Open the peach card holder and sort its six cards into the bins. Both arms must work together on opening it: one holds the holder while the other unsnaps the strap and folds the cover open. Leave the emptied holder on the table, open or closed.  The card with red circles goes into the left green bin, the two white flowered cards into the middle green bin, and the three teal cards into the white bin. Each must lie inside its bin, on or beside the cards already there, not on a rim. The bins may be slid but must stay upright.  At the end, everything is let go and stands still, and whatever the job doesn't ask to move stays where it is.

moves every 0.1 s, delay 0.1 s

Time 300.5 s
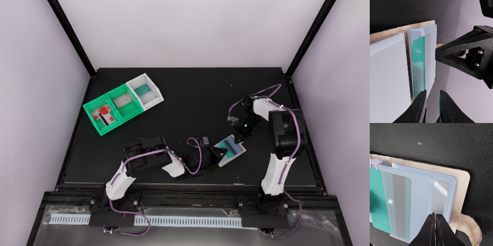C559 R555734361471593477574537556000 L542729348581532550526405519012

R504508501500499497500 L499514503499500505500
R504508501500499496500 L499514503499500504500
R504508501500499496500 L499513503499500504500
R504508501500499497500 L499512502499501504500
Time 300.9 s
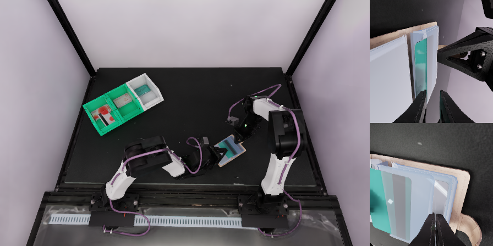C559 R555734361471593477574537556000 L542730349580534550527406520012

R504508501500499497500 L499510500499501503500
R504508501500499496500 L500505499
R504508501500499496500 L500502499
R504508501500499497500
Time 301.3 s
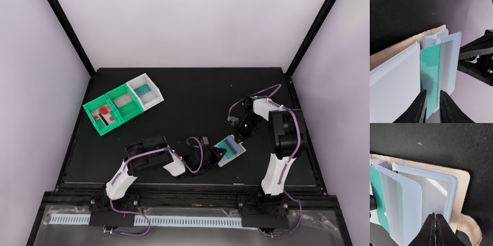C559 R555734361471593477574537556000 L542732349579536549530407520012

R504508501500499497500
R504508501500499497500
R504508501500499496500
R504508501500499496500
